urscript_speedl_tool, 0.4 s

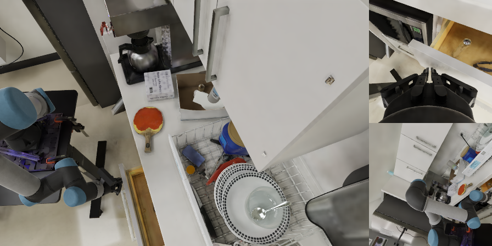R -318 1170 275, 36 84 41, 75 0 -66, 8. Camera 1076, 0 89 46, 100 0 0

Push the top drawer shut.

speedl(in_tool([0.040, 0.028, 0.031, 0.00, 0.18, 0.01]), a=5)
rq_move(230)
